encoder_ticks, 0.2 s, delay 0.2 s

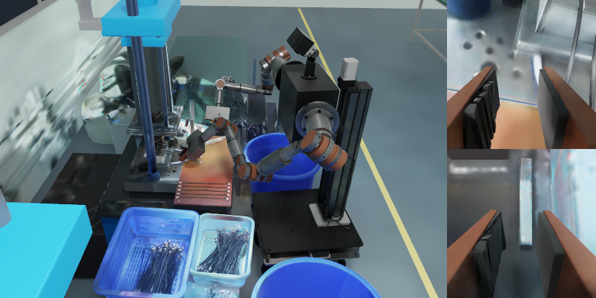R joints -121 49 132 -107 81 94 -81, 327 -510 -59, 14 48 -87, 98 -20 5, 21. L joints -126 -115 155 -64 19 85 -84, 537 -70 64, 69 -9 -72, 0 -99 13, 24. Camera 492 1561 1219, -8 -82 -56, -99 10 0
676,2610,3552,833,2974,3117,1132,21,614,744,3811,1316,2261,3020,1098,24

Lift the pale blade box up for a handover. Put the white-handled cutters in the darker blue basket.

680,2616,3537,842,2965,3108,1124,21,578,743,3838,1373,2213,2991,1066,24
